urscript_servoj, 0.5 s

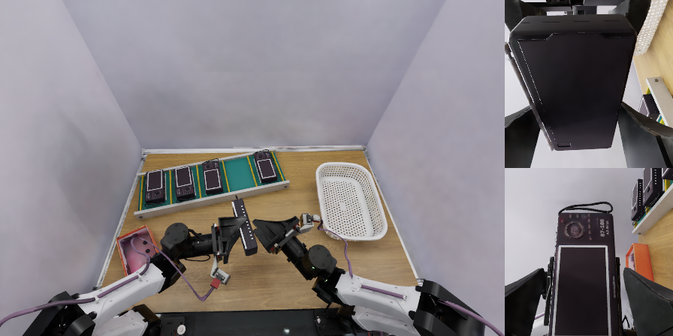R joints 50 62 13 55 15 83, 229 -38 235, 80 58 10, 13 0 -99, 85. L joints -37 70 24 44 46 98, 231 10 235, 12 -99 -4, 11 5 -99, 76. Camera -66 -8 887, 62 -3 -78, -5 -100 -1
servoj([0.8799, 1.0878, 0.2309, 0.9676, 0.2555, 1.4471]) # right
rq_move(3) # right
servoj([-0.6468, 1.2183, 0.4190, 0.7597, 0.8026, 1.7152]) # left
rq_move(29) # left

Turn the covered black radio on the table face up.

servoj([0.9352, 1.0886, 0.2317, 0.9545, 0.2551, 1.4666]) # right
rq_move(0) # right
rq_move(75) # left
